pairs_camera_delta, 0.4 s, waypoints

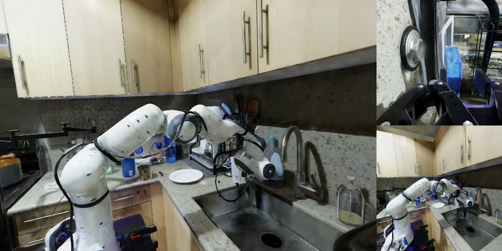R 302 234 1133, -15 10 98, -9 -99 8, 38. Camera 632, -6 -99 -11

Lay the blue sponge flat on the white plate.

position x=-8 y=-8 z=+13 rotation rx=-0.2 ry=+0.0 rz=-0.4 grip=-1
